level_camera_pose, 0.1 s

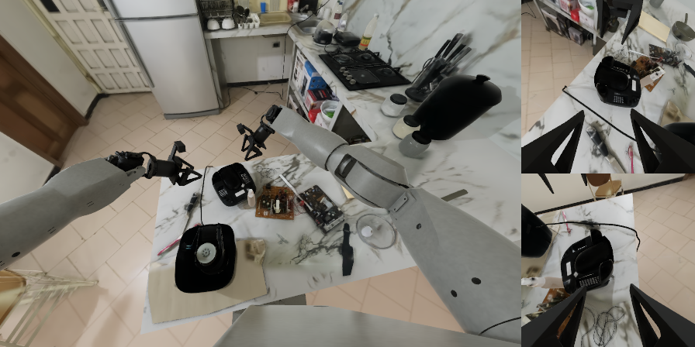R -69 602 514, -63 70 -34, -25 23 94, 66. L -256 561 386, 64 69 35, 63 -22 -74, 70. Base. Head 0 56. Camera 734, 0 83 56, 100 0 0
R483651378437570466475523594066 L436640346564569535563478426070 B500500500 E500500

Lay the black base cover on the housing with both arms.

R483651378437569466475523594068 L436643351563568538568477430070
